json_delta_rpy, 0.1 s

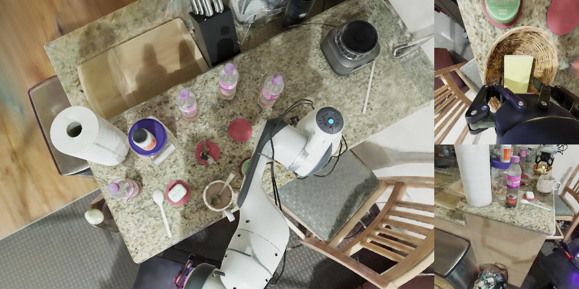R 736 -124 38, 2 1 -100, 81 58 2, 79. Camera 487 80 1079, 16 5 -99, 28 -96 0

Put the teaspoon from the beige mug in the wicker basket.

{"arm": {"position": {"x": -8.1, "y": 12.1, "z": 15.0}, "rotation": {"roll": -1.4, "pitch": -1.5, "yaw": 2.3}, "grip": 0.93}}
